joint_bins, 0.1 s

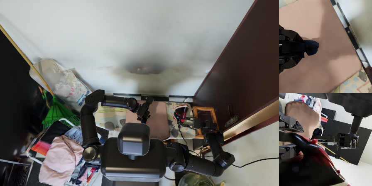R joints 24 -68 1 -84 -65 -49 86, 302 -343 120, 14 99 -7, 95 -11 30, 28. L joints 80 161 78 -109 160 26 71, 359 -67 67, 21 -12 -97, -49 -87 0, 24. Camera -135 -25 1252, 52 1 -86, 4 -100 1

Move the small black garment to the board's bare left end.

128 128 128 128 128 128 128 0 128 128 128 128 128 128 128 0
